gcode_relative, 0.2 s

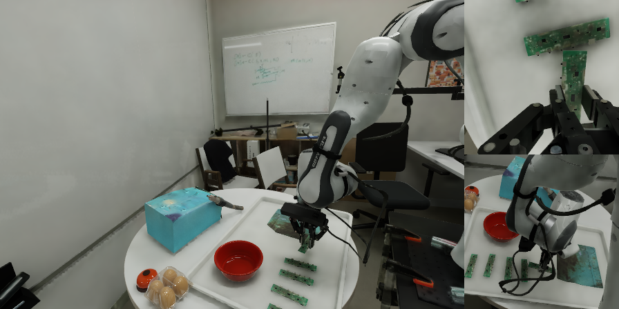R 445 32 60, 1 0 -100, 99 -13 1, 25. Camera 302 740 590, 50 -82 -27, -86 -51 -5

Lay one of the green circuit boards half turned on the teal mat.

G91 G1 X8.9 Y-18.3 Z-0.4 A0.1 B0.1 C-13.0 S0.5
